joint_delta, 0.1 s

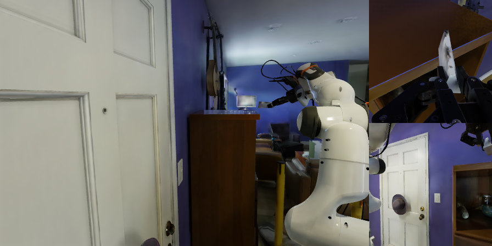R joints -99 19 16 -66 57 109 106, 712 241 39, 29 86 -41, 95 -32 1, 21. Camera -619 115 106, 87 47 -13, 47 -88 -3

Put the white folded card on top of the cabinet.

R544523502534476531537479
